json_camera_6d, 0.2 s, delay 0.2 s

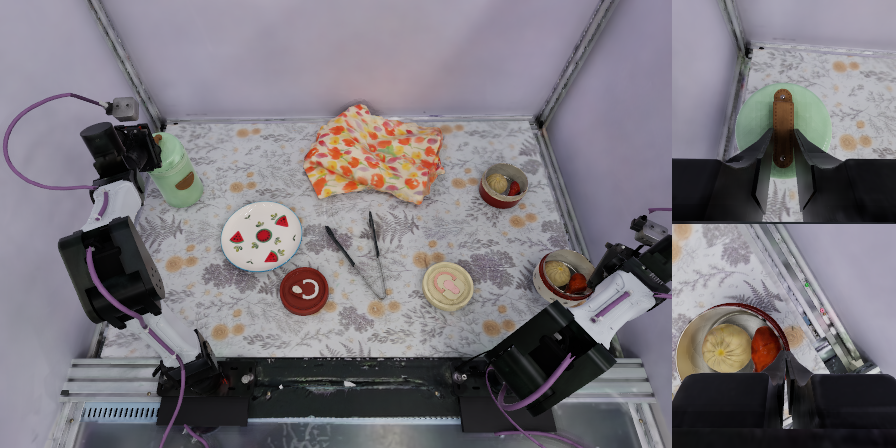R 548 117 871, 37 -9 93, 84 45 -29, 2. L -428 -177 974, -4 -62 79, 100 -7 0, 20. Camera 937, -2 -52 -86
{"right": {"position": [0.548, 0.117, 0.871], "rotation": [0.394, -0.888, -0.239, 0.843, 0.452, -0.292], "gripper": 0.002}, "left": {"position": [-0.428, -0.177, 0.974], "rotation": [-0.056, -0.785, -0.617, 0.997, -0.071, 0.000], "gripper": 0.020}}

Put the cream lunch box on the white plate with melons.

{"right": {"position": [0.504, 0.070, 0.829], "rotation": [0.309, -0.924, -0.224, 0.903, 0.359, -0.235], "gripper": 0.000}, "left": {"position": [-0.427, -0.177, 0.979], "rotation": [-0.062, -0.801, -0.595, 0.997, -0.080, 0.003], "gripper": 0.000}}
